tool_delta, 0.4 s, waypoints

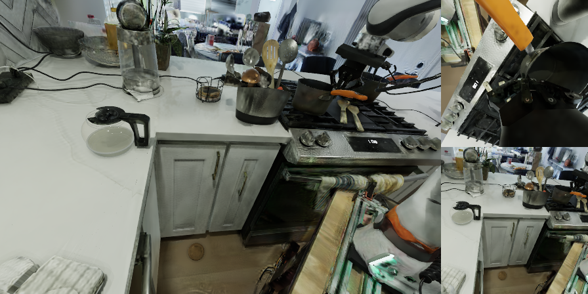R 512 241 722, -6 100 1, -68 -5 73, 4. Camera 379, 10 63 77, 99 -15 0

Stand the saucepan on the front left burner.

R498501514495496501496
